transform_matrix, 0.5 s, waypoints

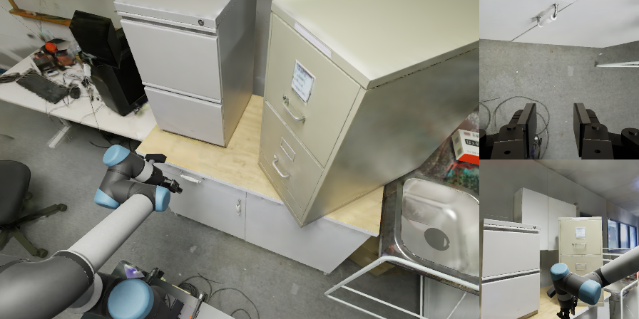R 392 102 178, 26 -43 -87, 4 -89 45, 28. Camera 24 -355 1105, 53 25 -81, 42 -91 -1
matrix: 0.966 0.036 0.256 0.392 0.147 -0.891 -0.429 0.102 0.213 0.452 -0.866 0.178; gripper: 0.028

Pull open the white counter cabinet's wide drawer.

matrix: 0.631 0.440 0.639 0.434 0.776 -0.361 -0.518 0.219 0.003 0.822 -0.569 0.048
